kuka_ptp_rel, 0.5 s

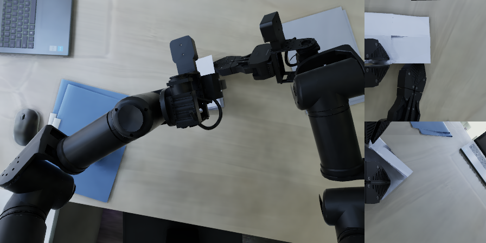R joints -27 -28 21 -88 -11 56 66, 502 -105 29, 9 75 -65, 79 -45 -41, 0. L joints -42 19 -57 -101 125 17 81, 434 -96 75, 23 -33 -92, 14 -92 36, 9. Camera 302 -4 718, 5 0 -100, 0 -100 0

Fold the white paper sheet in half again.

R: PTP_REL {A1 -2.01, A2 -2.69, A3 -0.66, A4 -0.23, A5 -0.70, A6 1.38, A7 2.81}
L: PTP_REL {A1 -3.95, A2 -1.63, A3 -8.66, A4 7.15, A5 -0.24, A6 -3.62, A7 -6.23}
L: GRIP(0.0)
